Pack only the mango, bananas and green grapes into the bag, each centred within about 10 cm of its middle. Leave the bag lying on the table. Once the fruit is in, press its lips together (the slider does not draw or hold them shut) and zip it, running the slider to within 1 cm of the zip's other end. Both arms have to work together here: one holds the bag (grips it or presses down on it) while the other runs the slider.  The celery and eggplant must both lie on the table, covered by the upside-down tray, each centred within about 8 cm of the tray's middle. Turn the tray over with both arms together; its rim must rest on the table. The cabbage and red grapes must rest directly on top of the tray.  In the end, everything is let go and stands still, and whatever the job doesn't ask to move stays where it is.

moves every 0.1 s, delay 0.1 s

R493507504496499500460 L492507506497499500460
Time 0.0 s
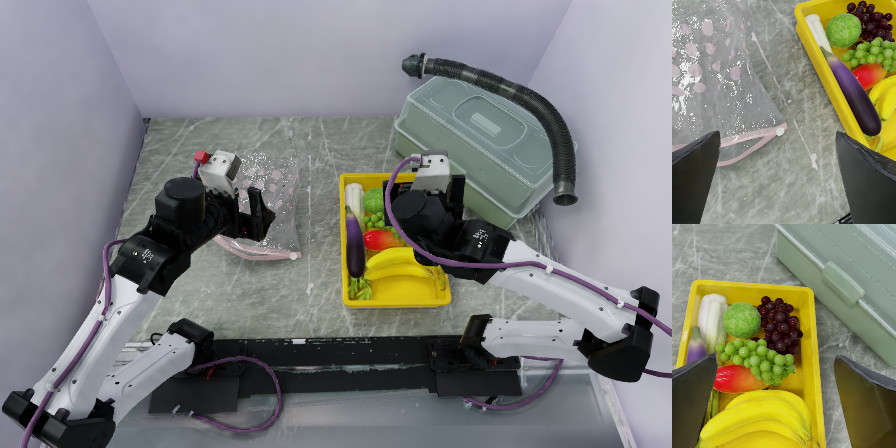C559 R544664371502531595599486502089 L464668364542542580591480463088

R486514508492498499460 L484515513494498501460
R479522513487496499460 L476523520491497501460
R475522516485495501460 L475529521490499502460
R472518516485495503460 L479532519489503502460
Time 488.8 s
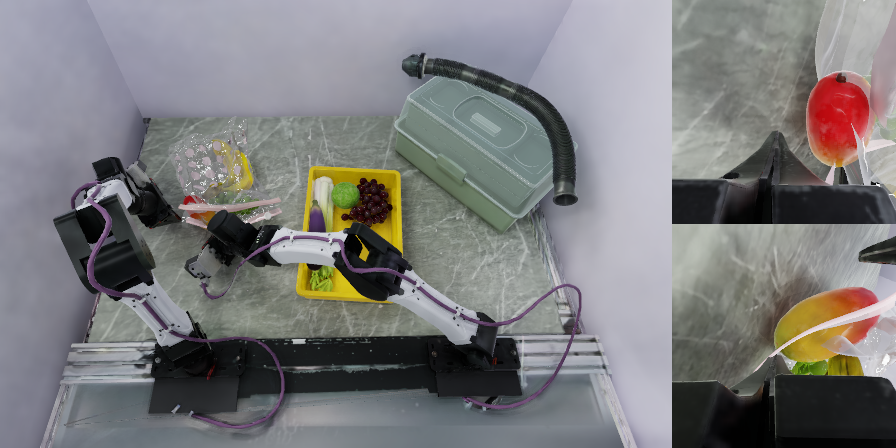C559 R428728384432561540447420529000 L402725390517585550579458545000

R504494493499502498500
R503493491498503498500
R501492489498505499500
R500492490498504500500
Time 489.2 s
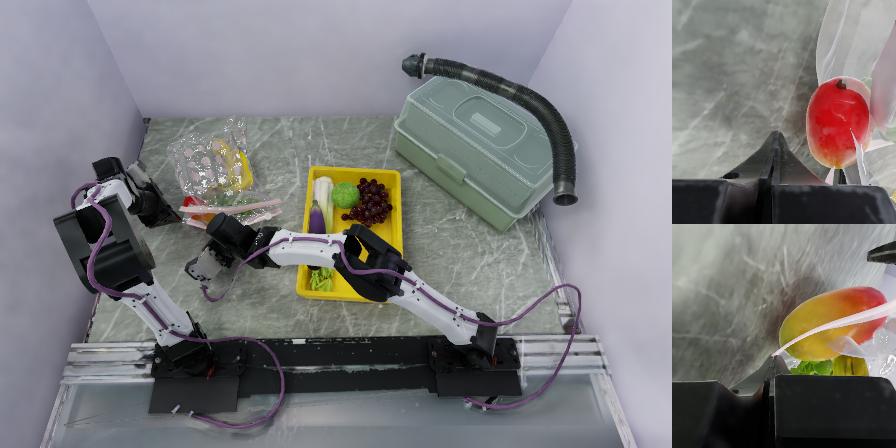C559 R429729383435563542444422529000 L402725390517585550579459545000

R497491490498505500500
R494489491499506501500
R493489492498505502500
R493491494499503503500
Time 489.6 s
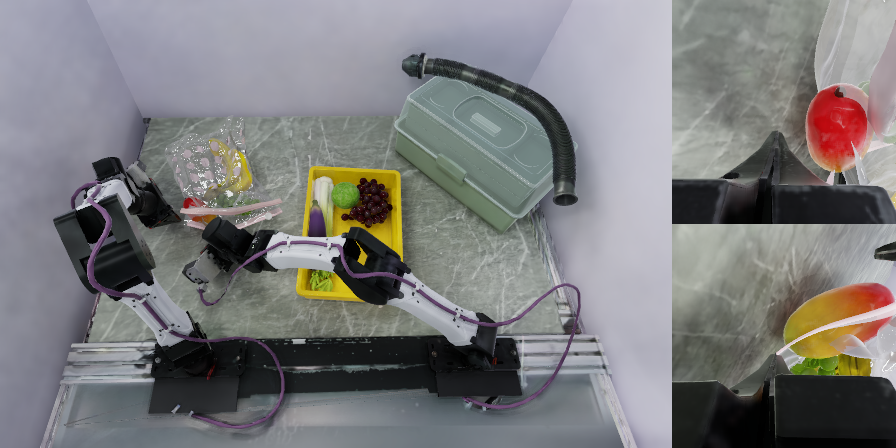C559 R430728381438564545444423531000 L402725390516585549579459545000

R495497497498502502500
R497500500
R497500500
R496499500
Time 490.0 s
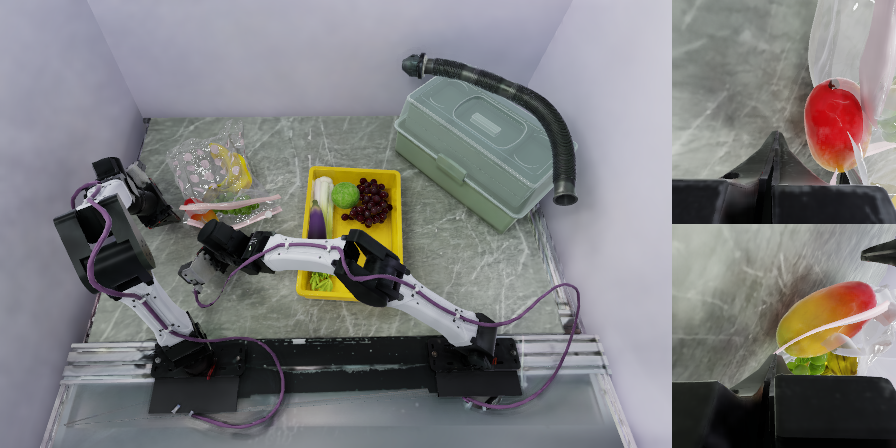C559 R429726379438564546445423532000 L402725390516586549579459545000

R496500500
R496500501
R497503500
R498505500
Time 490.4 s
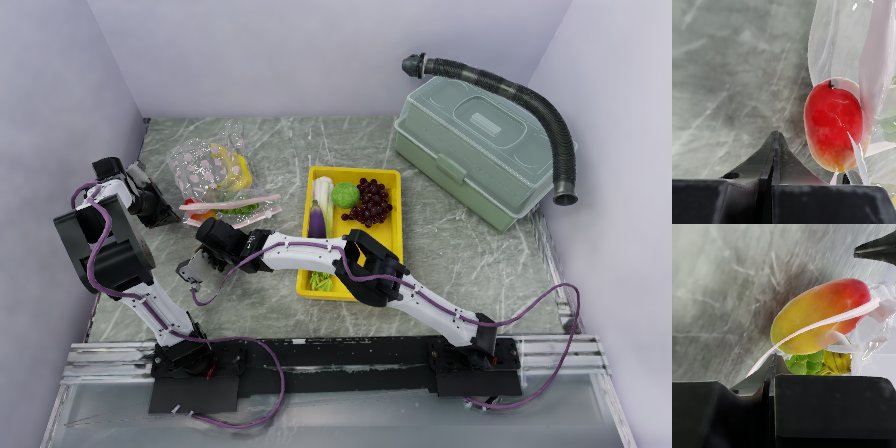C559 R429725379438564546446423534000 L402725390516586549579459545000

R498503500
R498500500
R498499500
R498499500
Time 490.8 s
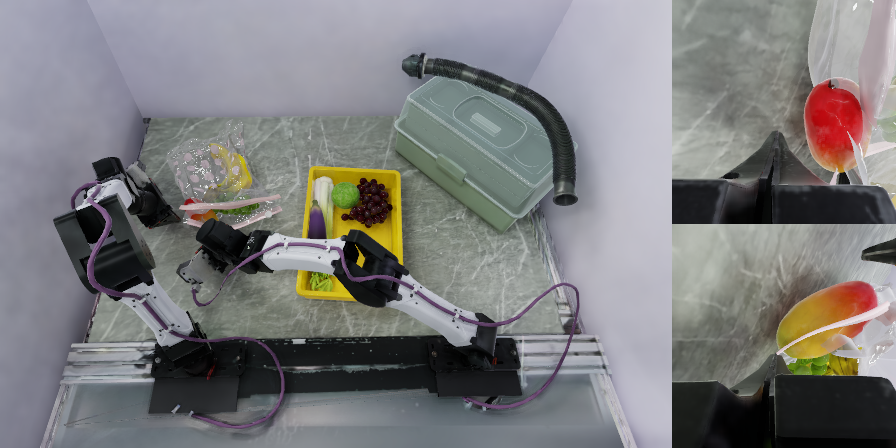C559 R429726379438564546446423534000 L402725390516586549579459545000

R498499500
R498499500
R498499500
hold
hold
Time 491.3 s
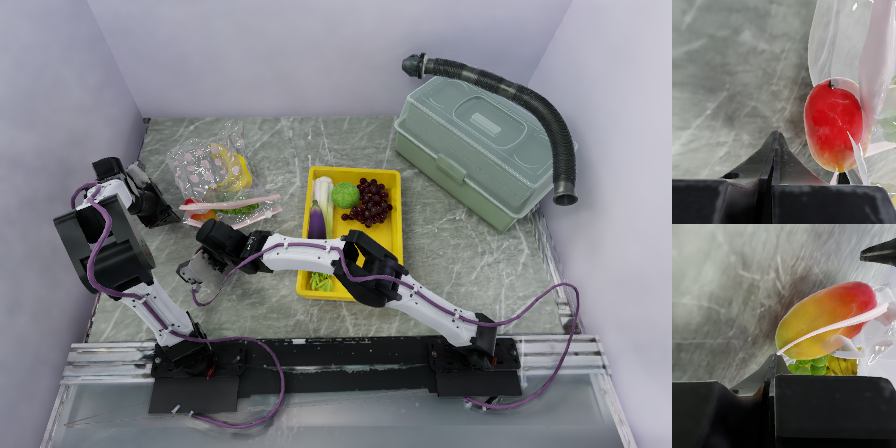C559 R428726380438564546446423534000 L402725390516586549579459545000

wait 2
R498500502
R496500503
R494501505
R495502505
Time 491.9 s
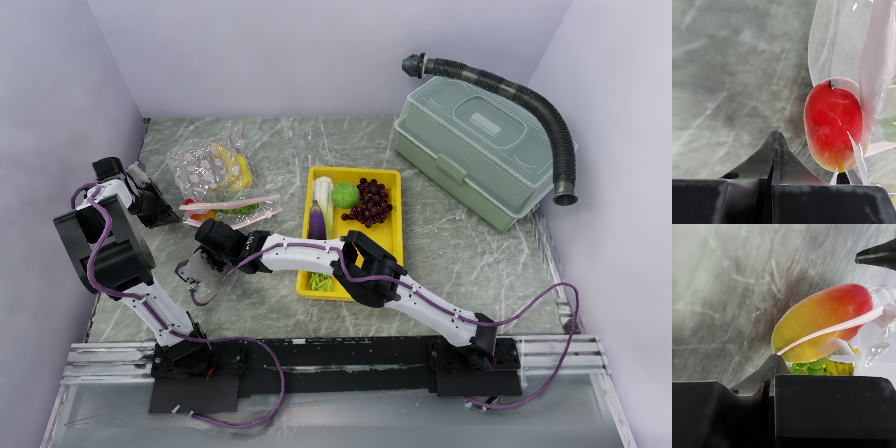C559 R426726380437562546448422534000 L402725390516586549579459545000

R496502505501500499500
R498502506501501499500
R498501506502501500500
R497500507
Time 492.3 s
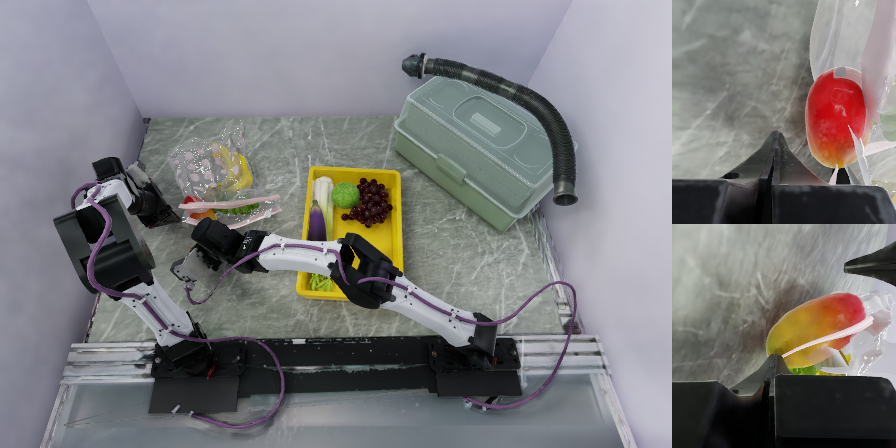C559 R424726381436561547449421533000 L402725390516586549579459545000

R497500507502501501500
R496498508503502501500
R498499508503502501500
R497497510504502502500
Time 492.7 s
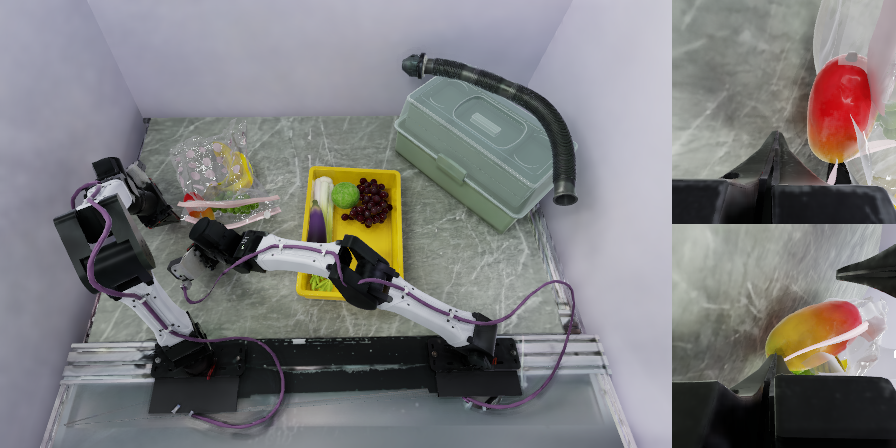C559 R422726382434559548451419533000 L402725390516585549579459545000

R497496510504502502500
R496494511505502503500
R495493511505502503500
R496492512505502503500
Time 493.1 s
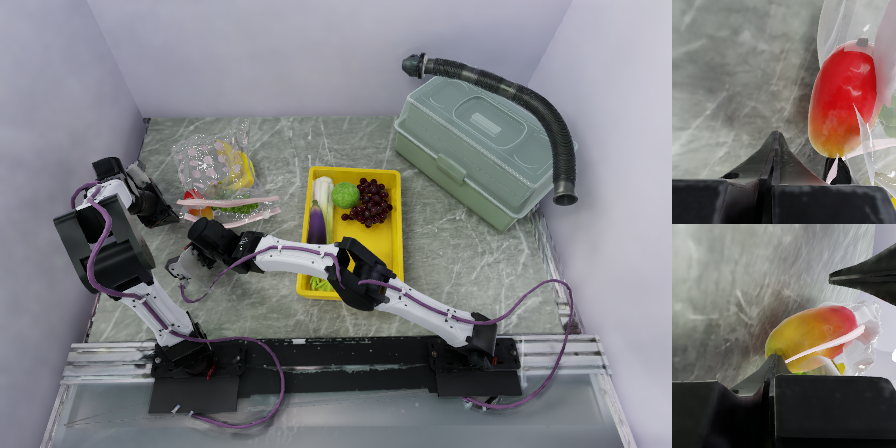C559 R420726383434556549453417532000 L402725390516585549579459545000

R498493510505502503500
R500494509504502502500
R502495508503502501500
R503497507503502500500
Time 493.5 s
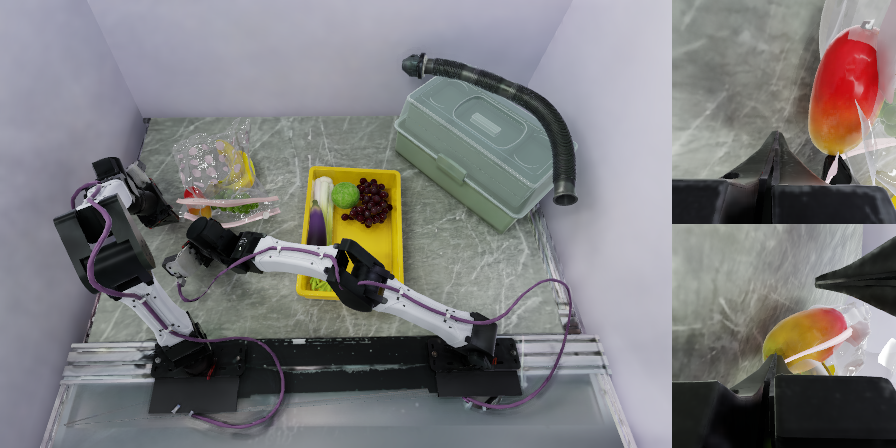C559 R418725384432553550456415530000 L402725390516585549579459545000

R504498507502502499500
R504498507502502499500
R504499506
R503499506
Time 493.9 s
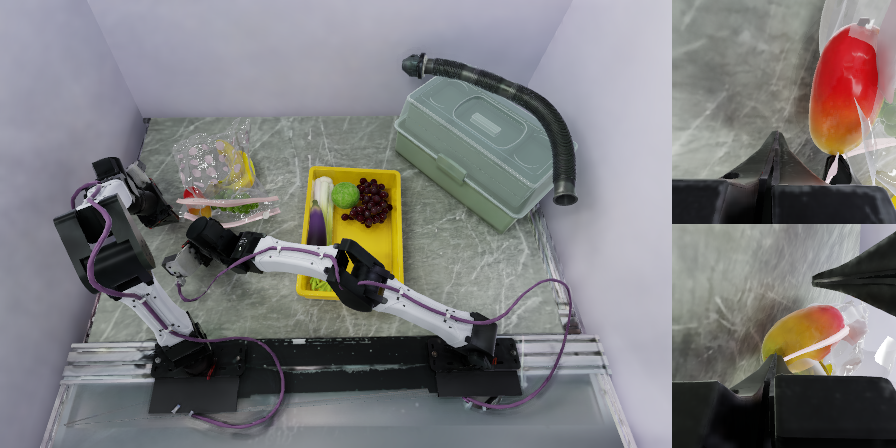C559 R419724384432553551456415529000 L402725390516585549579459545000

R503499505
R502499503
hold
hold
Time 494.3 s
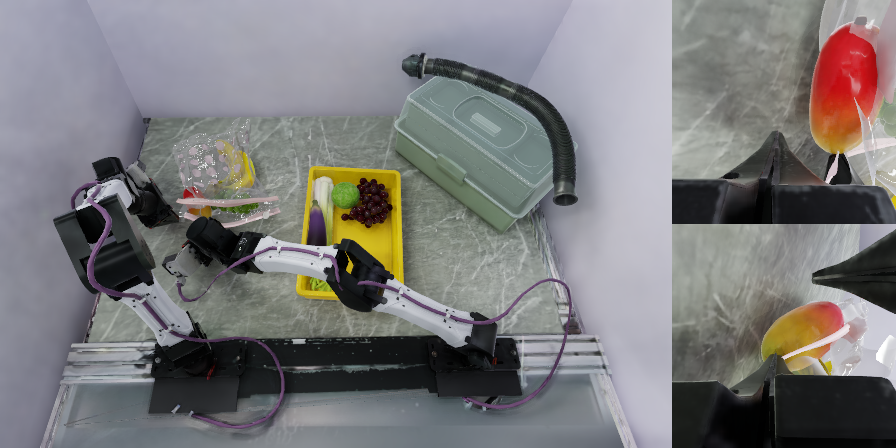C559 R419724385433553552456415529000 L402725390516585549579459545000

R506500499500499501500 L505501501
R511501498 L509501502
R516502498501498501500 L513501503
R517492499502498503500 L516501504
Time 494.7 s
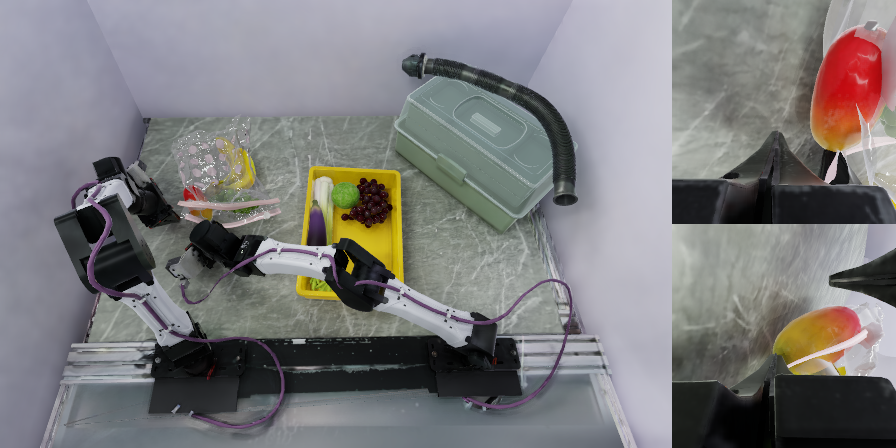C559 R422730384434554552454416529000 L403725391517585549580459544000

R515482502502497505500 L516501503
R514479503502497506500 L516501502
R509482501501497505500 L511502499
R504483500500497504500 L507503498499497500500
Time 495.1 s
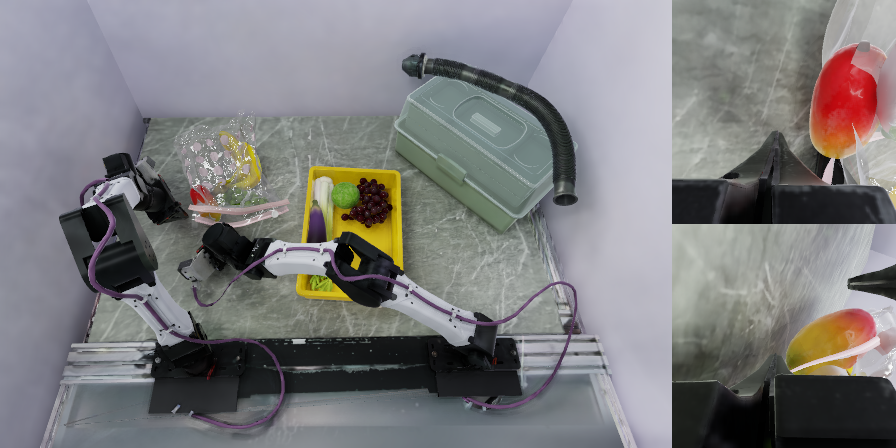C559 R426730385433552553455415526000 L407724393518585550581458542000

R500483498500497503500 L496495489499497500500
R500484497499497502500 L489485480498497500500
R500484497499497502500 L487471481499498501500
R501485496499497502500 L487462484
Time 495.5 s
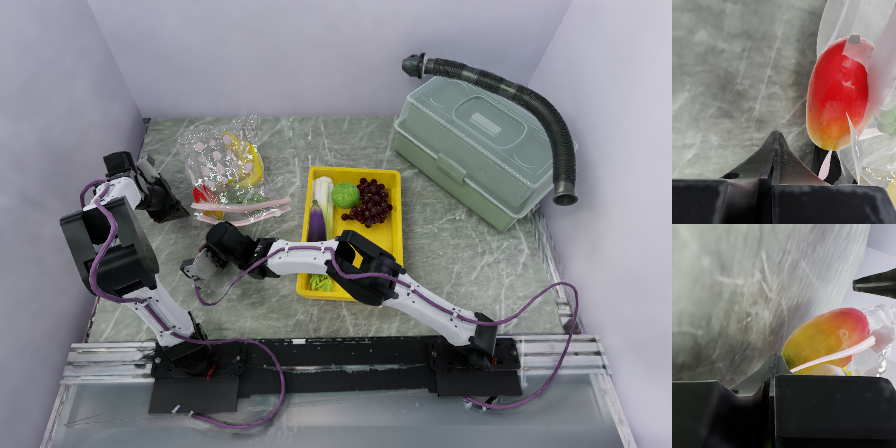C559 R426729386432550554456414525000 L407721392517584551580457543000

R500486497499498502500 L490463491
R500489497 L496463501499502502500
R499494499 L501466504498503502500
R500502499 L504464508498503502500
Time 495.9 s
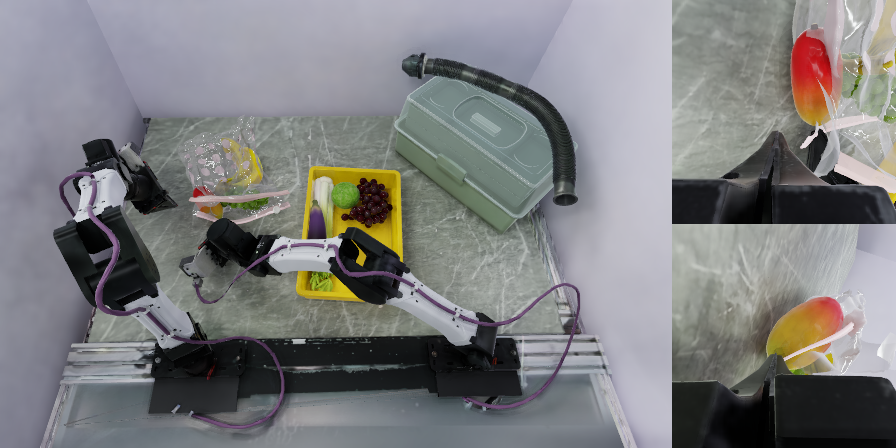C559 R426725385430549552458413525000 L403707392515583554580458542000

R501503499 L503475505498502502500
R501502500 L508481510497502501500
R501502500 L511488514495501500500
L512484522496500500500
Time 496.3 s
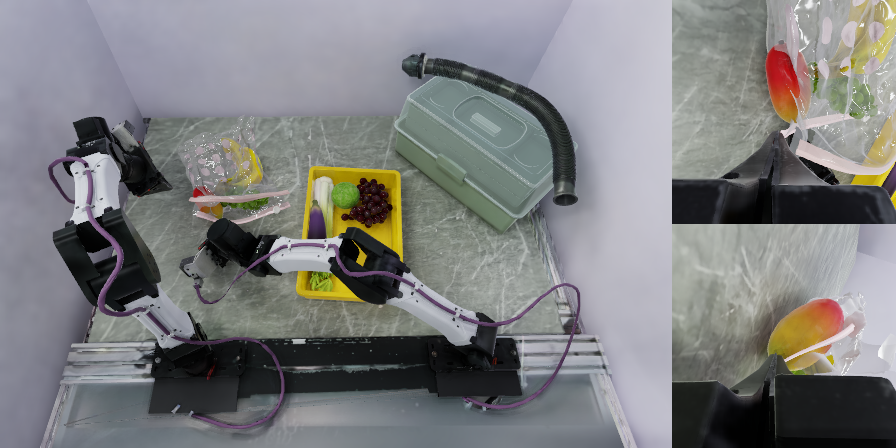C559 R426725385430549551457413525000 L405696397516581557583458537000

L515491531497499500500
L517502532495497499500
L519510534494495499500
L511514524494494499500
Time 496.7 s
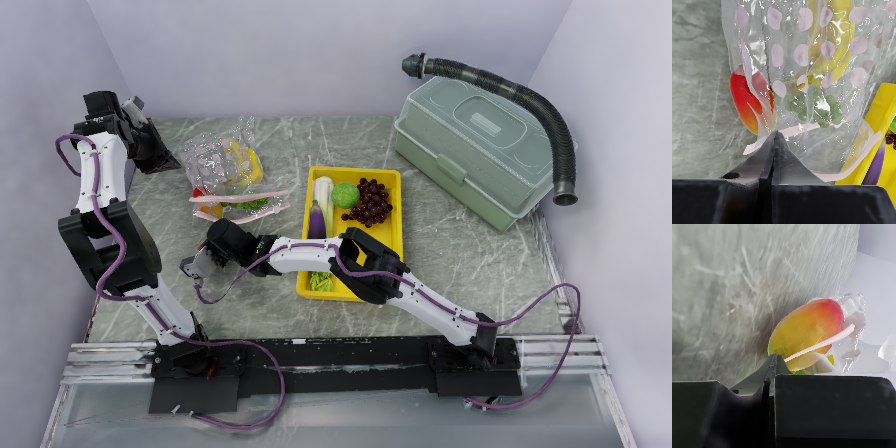C559 R426725385430549551457413525000 L412689409519579559584456532000

L510514526495494500500
L509512529496493501500
L512511539498493501500
L514523538498494501500
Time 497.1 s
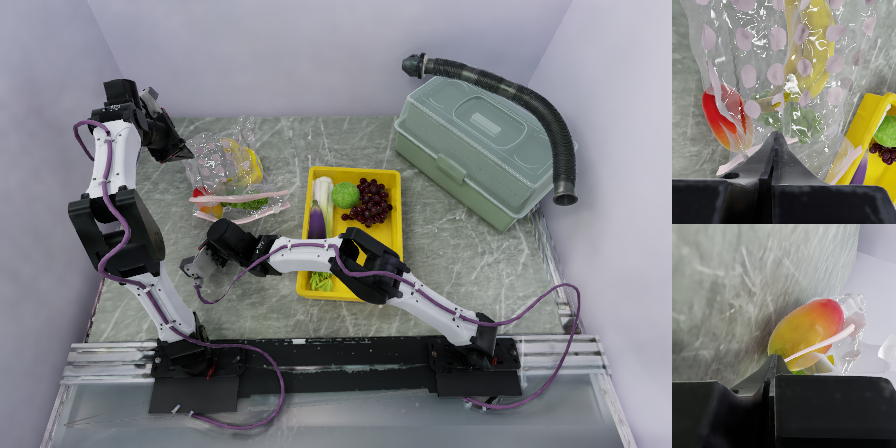C559 R426725385430549551457413525000 L416690416520579558583455534000

L513534534498494501500
L503544524498494502500
L495546517499494502500
L492542509498494503500
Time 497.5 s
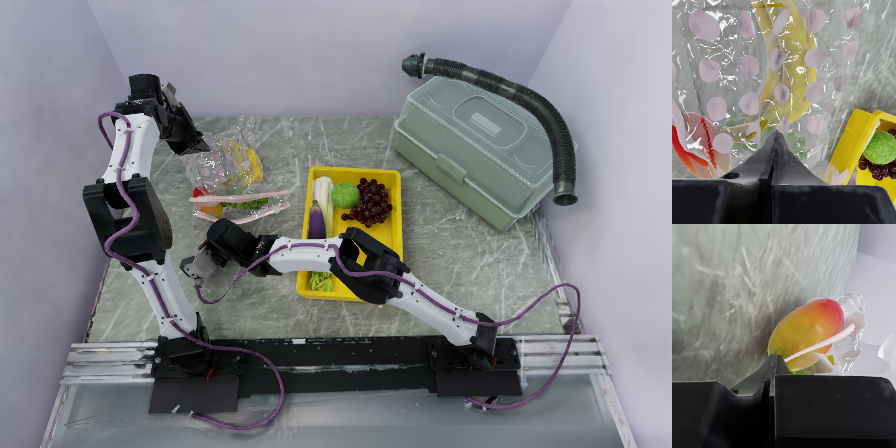C559 R426725385430549551457413525000 L423697424521579558582453534000

L491538506498495503500
L491532507499495503500
L492532506499495503500
L492534504497495503500
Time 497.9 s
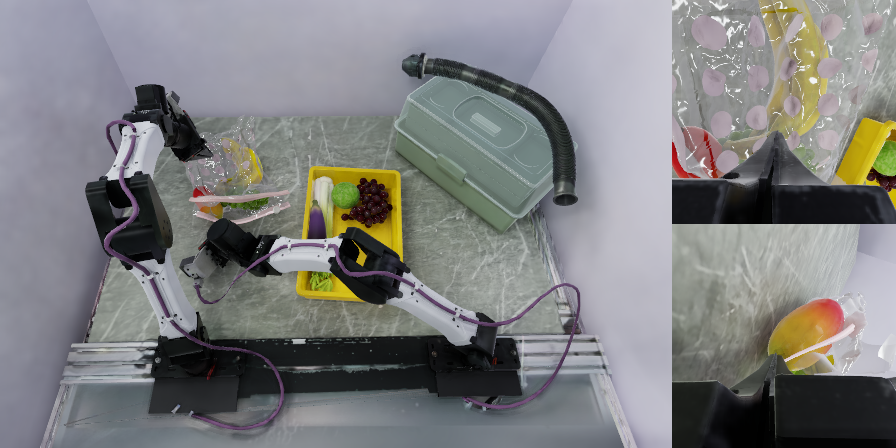C559 R426725385430549551457413525000 L422702425520578559581453534000

L492529503497495503500
L492528503497496503500
L492528502497496503500
L493530501497496503500
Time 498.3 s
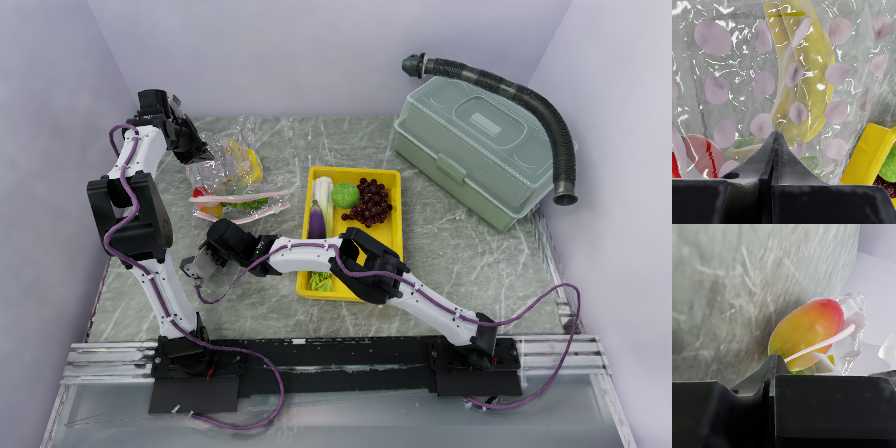C559 R427725385430550551457413525000 L422705425520578560581453534000

L493531501496496503500
L493532501496496502500
L493531501496496503500
L493528500496496503500
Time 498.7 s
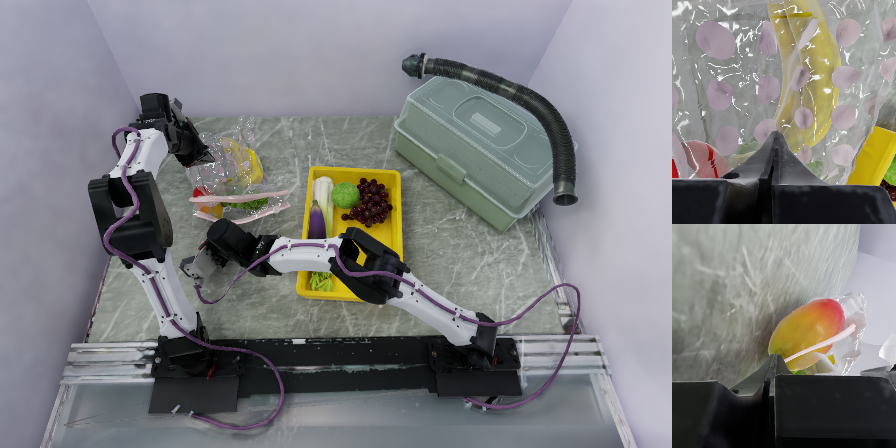C559 R427726385430550551457413526000 L422708426520578560581453534000

L493525500496496502500
L493522500496496503500
L493522500496496503500
L493522499496496502500
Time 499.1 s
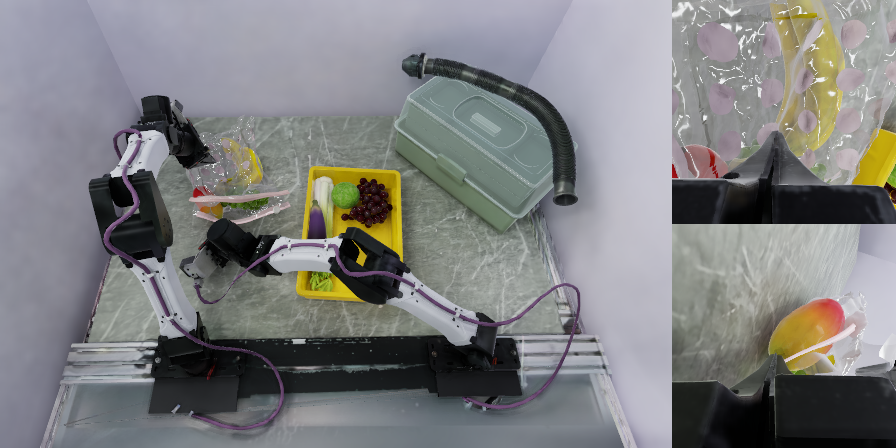C559 R427726385430550551457413526000 L422709426520578560581453534000

L493522499496496502500
L494520498496496502500
L495513499497497502500
L497504500
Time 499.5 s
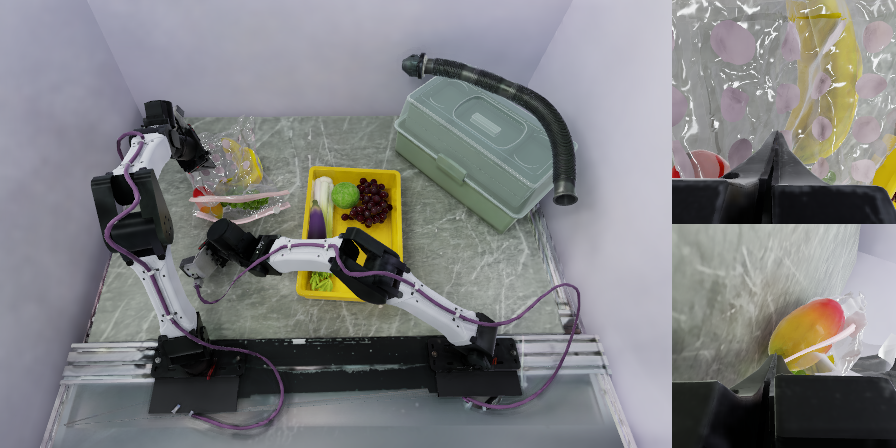C559 R427726385430550551457413526000 L421713426518579558581455537000

L498503499
L499503499
L499503498
L500502498
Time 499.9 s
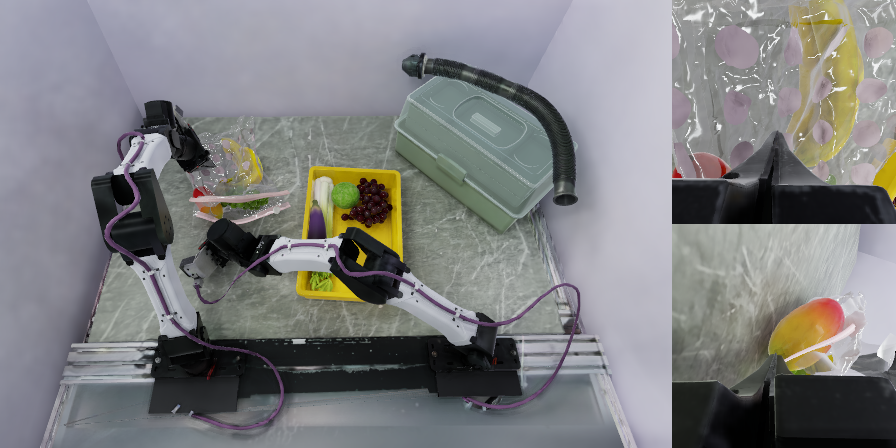C559 R427726385430550551457413526000 L421714426516579559581455538000

L500503498
L500503498
L500502498
L500502498
L500502498
L500502498
L500502498
L501502498
L500502498
L500502498
L501502498
L501502498
L500502498
R499499504501503501500 L500501498
R499498507501506501500 L500501498
R497498510501508502500
R497504511500508501500
R499513510499508498500
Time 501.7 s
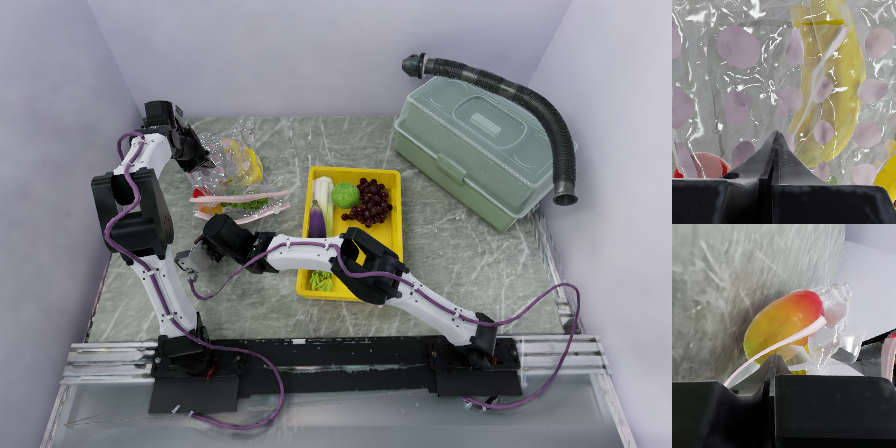C559 R425720387430545555462411525000 L421714426516579558581455538000

R500519508499507496500
R501518506499506496500
R500515506499505497500
R498511506499505498500
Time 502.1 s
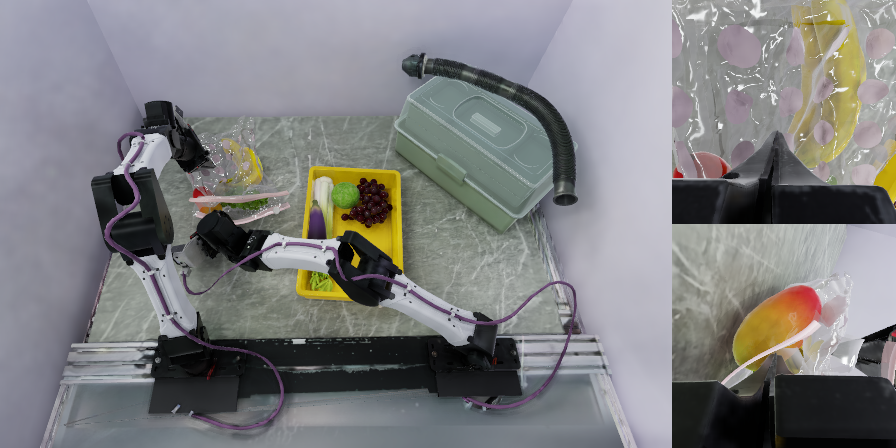C559 R424721390435546561464411528000 L420714426516580558581456538000

R498510505499505498500
R499511503499503499500
R501512500
R501512499
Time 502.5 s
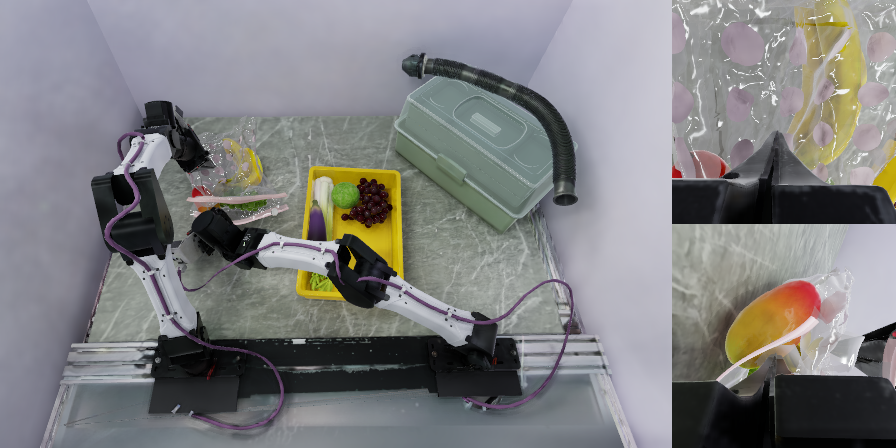C559 R423721392437546563465411529000 L420714426516580558581456539000

R501512499
R501512499
R501512499
R501512499
R501511499
R500510498
R500510499
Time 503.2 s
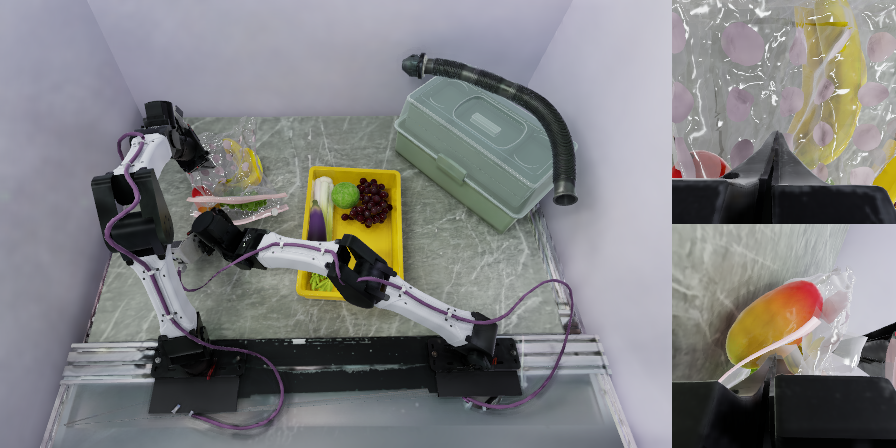C559 R423721392437545563465411529000 L420714426516580558581456539000

R501510498
R501509498
R501509498
R501509499
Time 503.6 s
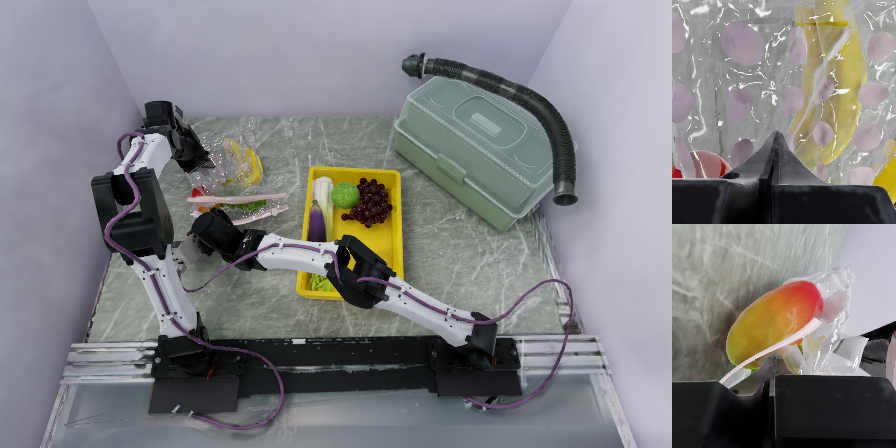C559 R423721392438545564466411529000 L420714426516580558581456538000

R501509499
R501508499
R502503497501499500500
R503497495504498502500
R511496487504497502500
R519493479502496500500
R527491471500497498500
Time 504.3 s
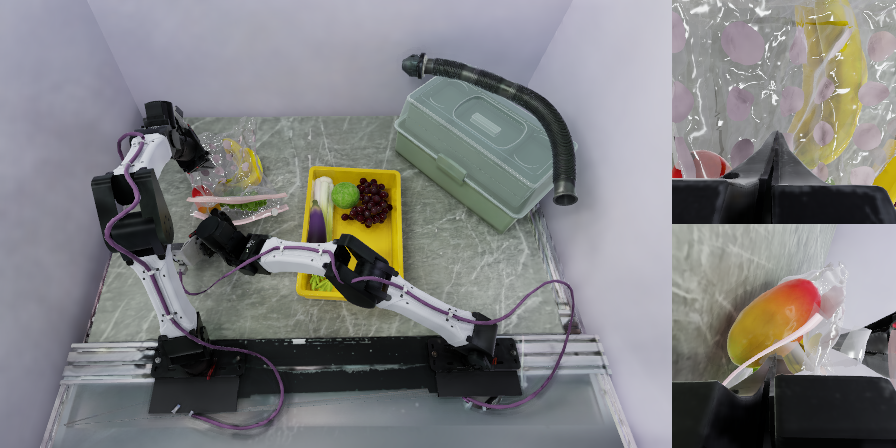C559 R425723391436540565469409526000 L420714426516580558581456538000

R527480468499497501500
R527467465499499504500
R527464462498501506500
R522463466497502507500
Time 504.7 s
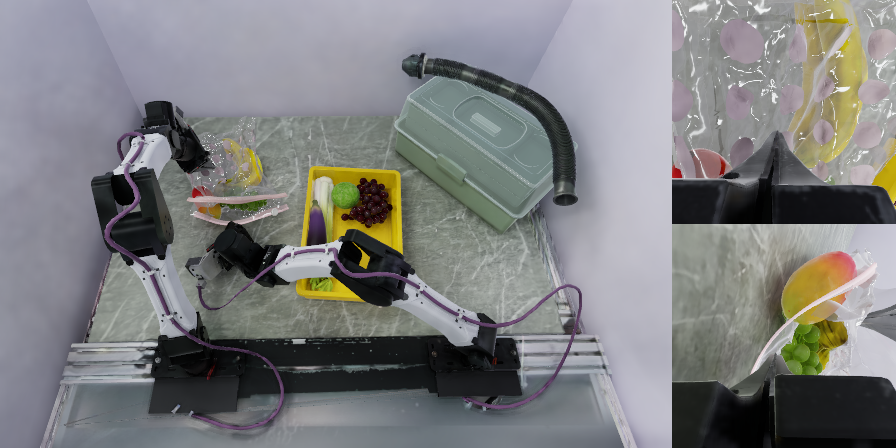C559 R437725382436545563466411529000 L421714425516580558581456538000

R524462468496504509500
R528461470495506510500
R522458480497506511500
R514447490497510517500
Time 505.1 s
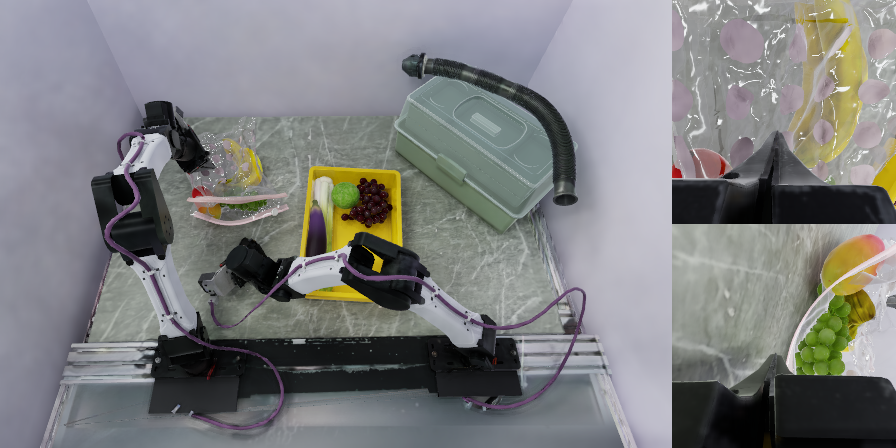C559 R447729372439552560464414537000 L421714425516580558581456538000

R506441497495514522500
R509445499492518524500
R512449498490519524500
R515453497489520523500
